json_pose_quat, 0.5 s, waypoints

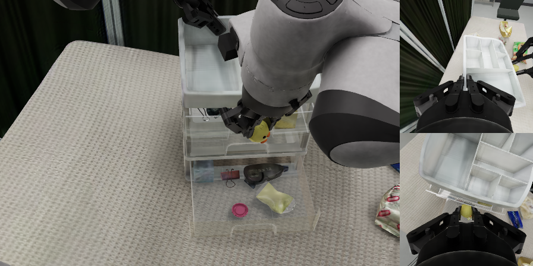R 427 42 181, 33 12 -94, 56 -82 9, 25. L 593 147 231, 18 -58 -79, -96 -28 0, 5. Camera -130 0 769, 65 16 -74, 23 -97 0
{"right": {"position": [0.427, 0.042, 0.181], "rotation": [0.007, -0.938, -0.299, -0.176], "gripper": 0.025}, "left": {"position": [0.593, 0.147, 0.231], "rotation": [0.191, 0.758, -0.568, 0.258], "gripper": 0.005}}

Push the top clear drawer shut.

{"right": {"position": [0.444, 0.047, 0.178], "rotation": [-0.007, -0.934, -0.312, -0.175], "gripper": 0.000}, "left": {"gripper": 0.000}}
